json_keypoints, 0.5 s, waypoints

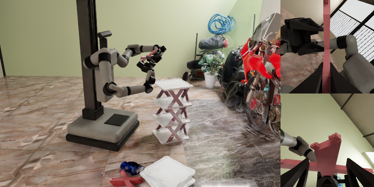R 315 34 727, -55 63 56, 69 -4 73, 55. L 327 150 724, -19 -97 12, -69 22 69, 8. Camera 908 -1721 1124, -32 88 -34, 94 34 0
{"right": {"points": [381.0, -40.8, 660.0, 289.6, 35.9, 699.5, 340.9, 32.6, 753.9]}, "left": {"points": [349.1, 266.9, 709.6, 316.8, 153.0, 733.7, 336.3, 146.9, 714.3]}}

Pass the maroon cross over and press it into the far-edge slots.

{"right": {"points": [414.9, -110.5, 651.2, 346.0, -6.8, 668.8, 397.4, -9.4, 723.9]}, "left": {"points": [363.2, 283.0, 716.8, 337.8, 165.8, 727.3, 352.4, 163.2, 713.8]}}
